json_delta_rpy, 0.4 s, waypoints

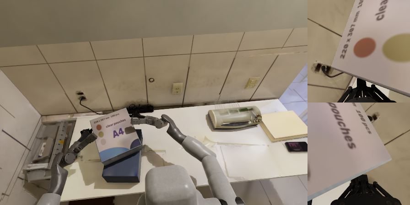R 623 190 224, 52 82 -25, 65 -18 74, 0. L 534 443 228, 91 -29 -31, -42 -52 -75, 0. Camera -71 56 1129, 66 -4 -75, -9 -100 -3

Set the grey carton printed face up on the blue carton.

{"right": {"position": {"x": -30.9, "y": 6.3, "z": 2.9}, "rotation": {"roll": 0.9, "pitch": -0.7, "yaw": 0.0}}, "left": {"position": {"x": -3.3, "y": -27.0, "z": -2.2}, "rotation": {"roll": 0.2, "pitch": -0.8, "yaw": -4.2}}}
